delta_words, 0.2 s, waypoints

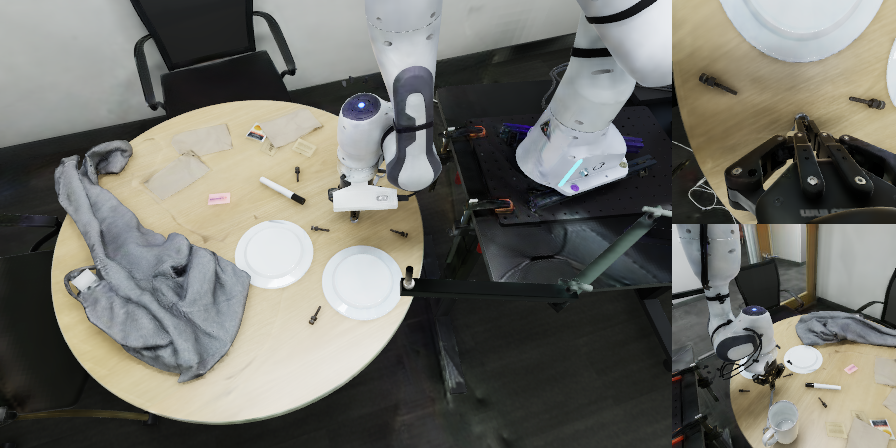R 44 889 595, 0 100 0, -100 0 -6, 12. Camera 925, 0 85 53, 100 0 0

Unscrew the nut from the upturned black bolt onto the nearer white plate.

R up 1 away 1 tipaway 0 close 11
